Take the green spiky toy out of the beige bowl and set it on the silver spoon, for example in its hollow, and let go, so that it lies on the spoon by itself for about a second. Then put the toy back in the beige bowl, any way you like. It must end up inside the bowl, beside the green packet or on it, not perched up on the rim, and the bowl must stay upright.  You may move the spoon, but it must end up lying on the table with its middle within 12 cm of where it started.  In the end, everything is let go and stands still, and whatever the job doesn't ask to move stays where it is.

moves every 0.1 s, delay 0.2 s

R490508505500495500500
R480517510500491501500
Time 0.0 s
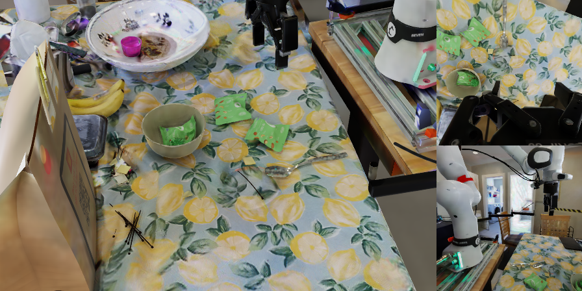C544 R514666476504599489540488409087e604556545

R470525516501483501500
R461531520501478502500
R468524515501483502500
R465523514501481502495
R464523514502478502495
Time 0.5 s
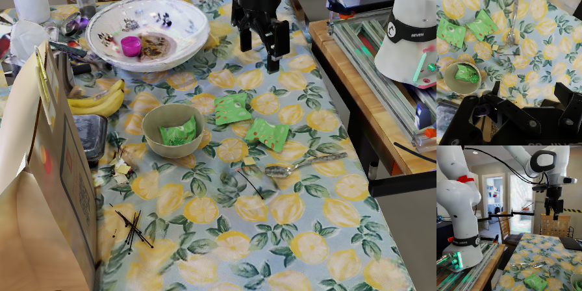C544 R509672480505599490552489416087e599556543

R470516510501482502500
R466519512501481502494
R463522514501478503494
R469517512501483503500
R466520514502481503494
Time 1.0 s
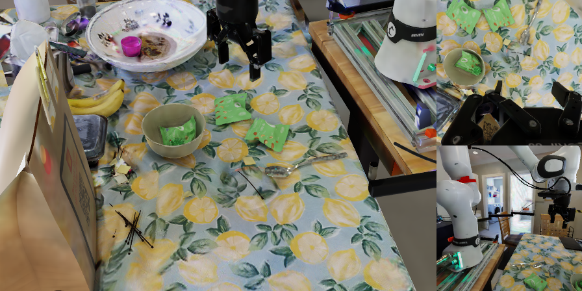C544 R500680485506599492570490429079e589557540

R463523515502478503494
R469517511501482502495
R467522513501481502494
R464525514501478502494
R470519512501482503495
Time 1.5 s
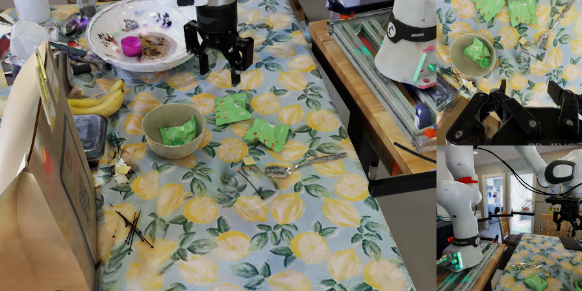C544 R491688490506600494584492447069e580560537

R468524513501481503494
R466527514502478503494
R471521511502483502500
R469526512501481502494
R467530512501478503494
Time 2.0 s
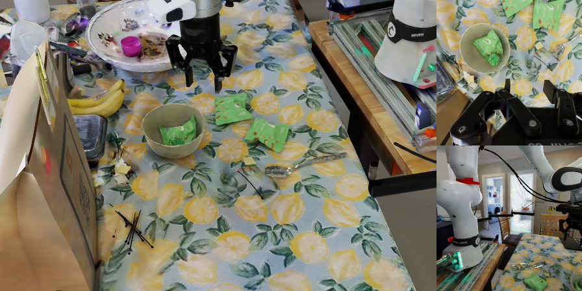C544 R483696494505600496594494467058e570563534

R473523510501482503495
R473529511501481503495
R472533510501478503495
R476525508501482503500
R477528507501482502500
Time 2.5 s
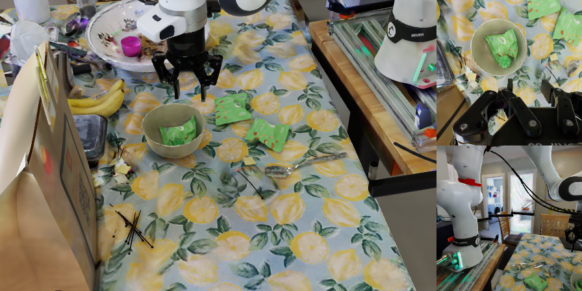C544 R476706498504600498599496489048e561568533

R480527505501483502500
R481527504500482502500
R484520502500487502500
R486518501500490502500
R488515500500492502500
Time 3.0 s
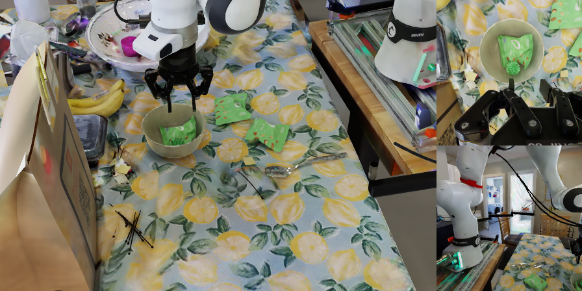C544 R471716501503600500600497509046e553574531

R489514500500492502500
R490512500499493502500
R490511500499494502500
R490510500499494502500
R490510501500495502500
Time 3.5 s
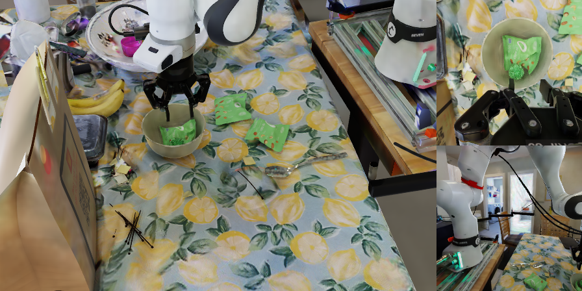C544 R470722501503600501599497517046e549577531

R491510500500495502500
R491508500499496502500
R492505500499496502500
R492502500499497501500
R492500500
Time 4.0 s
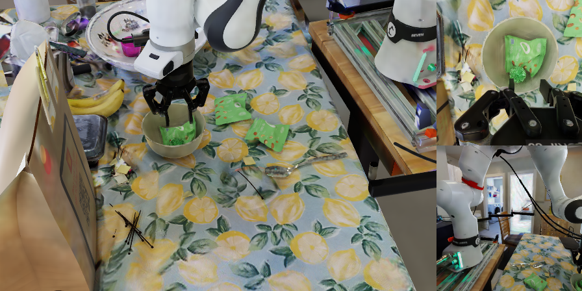C544 R469725501502600501598498521046e547579530

R492499499
R493499499
R494500500
R497501500
R498501500
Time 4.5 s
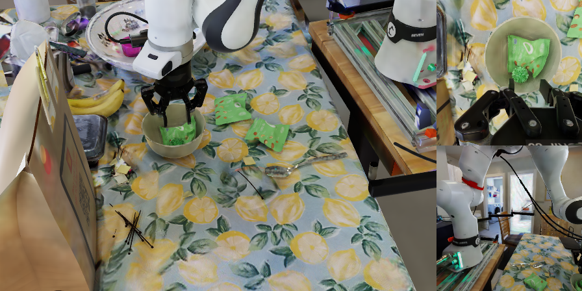C544 R468725501501600500598499522046e547579531

hold
hold
hold
hold
hold
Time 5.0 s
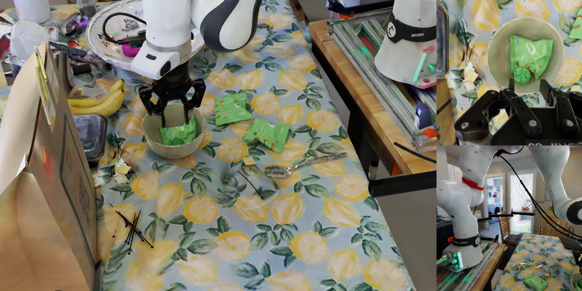C544 R467726501501600500597499523046e546580531

hold
R501507500
R501515499
R501522499
R500528498
R499529497
R498529497
R498528496
R497526496
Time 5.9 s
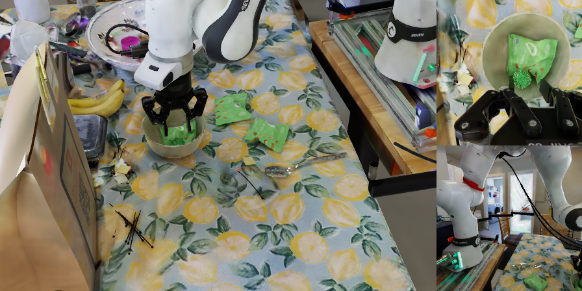C544 R468733501502600500597498524046e542584530

R497521497
R497517497
R497511498
R498508499
R499505499
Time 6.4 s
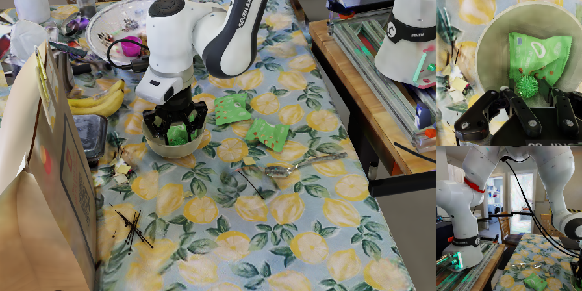C544 R468741500502600499597498524046e538589529

R499503499
R499502499501502501460
R499502499501502501460
R499502500501502501460
R499502500501502501466
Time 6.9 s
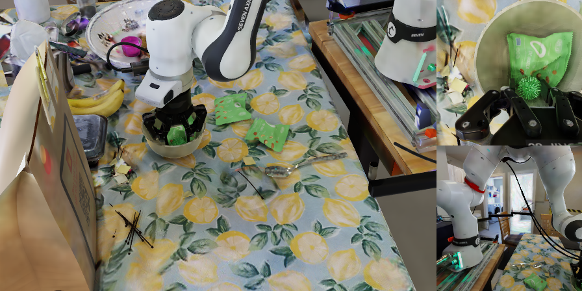C544 R468743500502600499597498524039e537590529

R499501500501502501473
R499501500501501501473
R499500501501501501473
hold
hold
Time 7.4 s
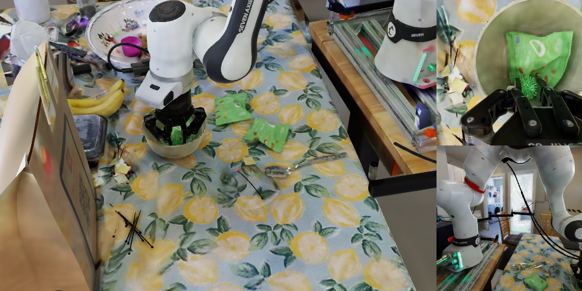C544 R467743499501600500597499523027e538591528

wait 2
R500491502
R500482504
R500467506
R500453509
R505442512500504498490
R512436514501508497490
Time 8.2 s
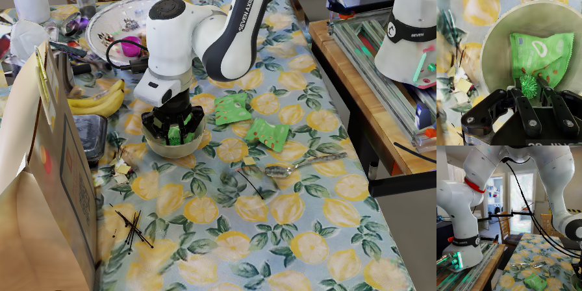C544 R465740500499600500597501522027e539589528

R530443508500515497490
R545453501500520497490
R545469499499516497490
R553481494499517496490
R555489491499519497490
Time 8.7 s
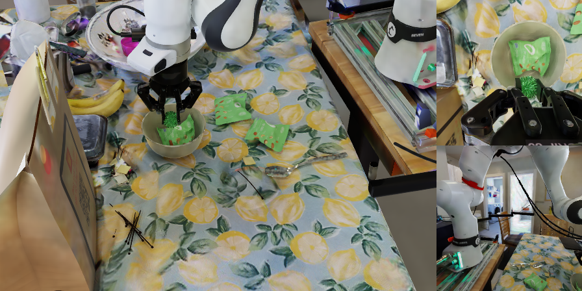C544 R466724501498600501600502509027e547579531

R547492493499516497490
R548493491499518498490
R550492490499520499490
R542491493499517500490
R546491492498518500490
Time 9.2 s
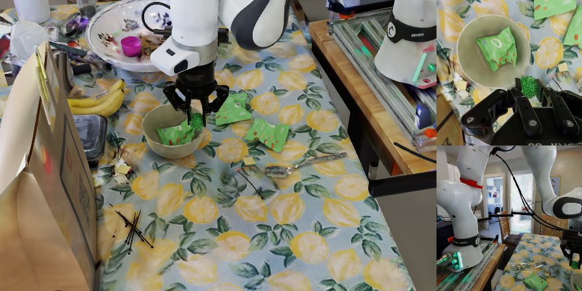C544 R481722497501600502599500488027e555573529

R549490491498519500490
R541491494498516500490
R545491493499518499490
R547491492499520499490
R540491494499517500490
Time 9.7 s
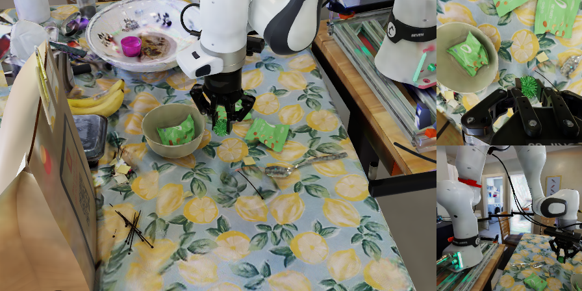C544 R494723493500600501595500468027e561570527

R544491492498518500490
R547491492498520500490
R541492495498517500490
R541494495499517499490
R539496495499516499490
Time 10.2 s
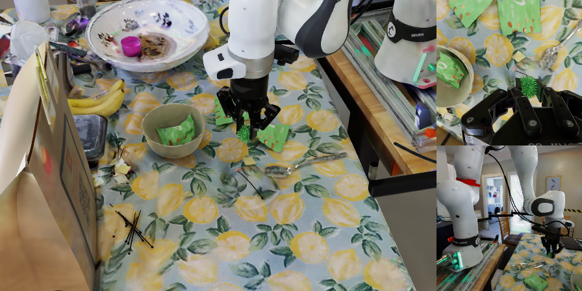C544 R508723488500600501585500447027e567567525

R537497496499516499490
R529496498499512500490
R524500500499510500490
R518502502499508500490
R515504503499507499490
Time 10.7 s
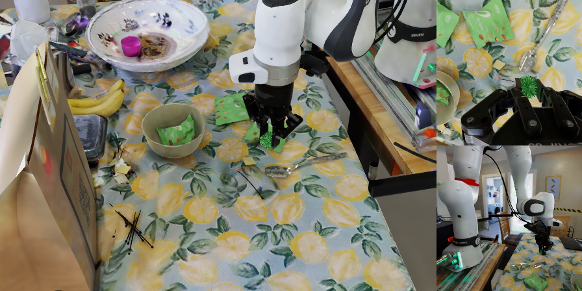C544 R519724484501600501575500434027e571566524

R514505503499506499490
R512506502499505499490
R512508501499504499490
R512508501500504499490
R512509500500504499490
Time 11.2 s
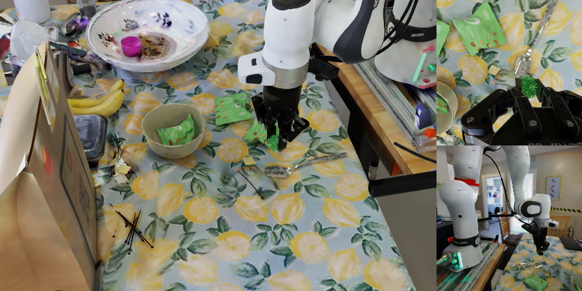C544 R522726484500600500570500429027e572566522

R510507501500504499490
R508504502
R506502503
R505501504
R505500504
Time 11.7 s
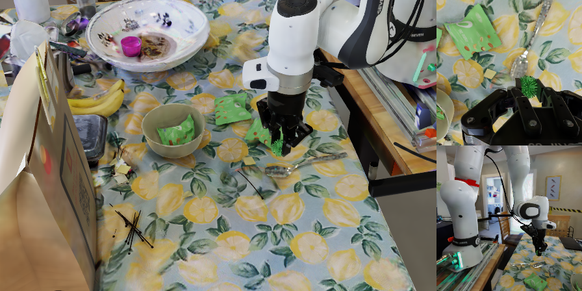C544 R524728483500600500568500427027e571567520

R505500504
R505500503
R503499502
R502498501
R500498501
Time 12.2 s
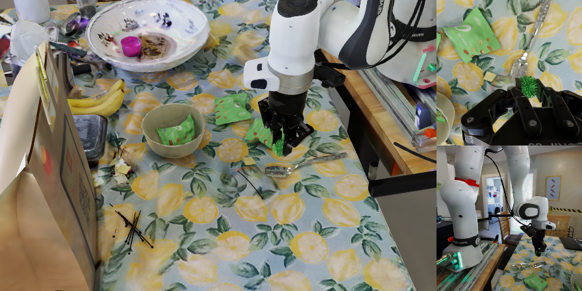C544 R525729484501600500566500425027e571567520

R500498501
R499498501
R500498501
R500498500
R500498500
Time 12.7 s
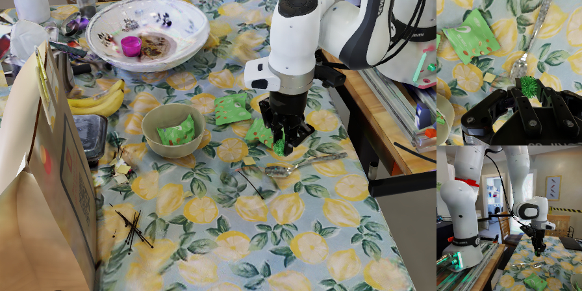C544 R526729484501600500567499425027e571567520

R500498500
hold
hold
hold
hold
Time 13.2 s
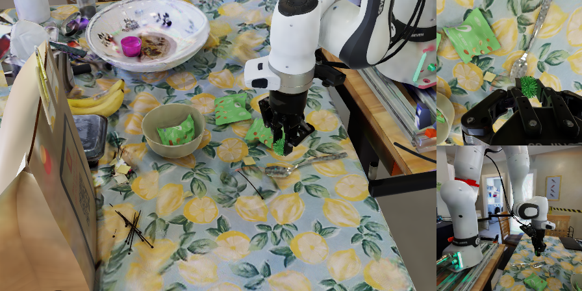C544 R525728484501600500567499426027e571567520

hold
R503507503
R506514506
R507521507
R507527506
R505532504
R502534502
R500529500
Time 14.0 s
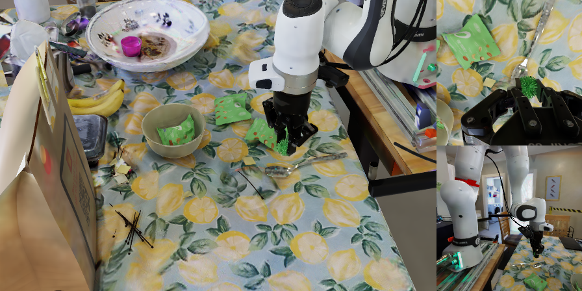C544 R528731486501600500567500426027e570568519

R499527498
R497524495
R496522494
R496520493
R496520493
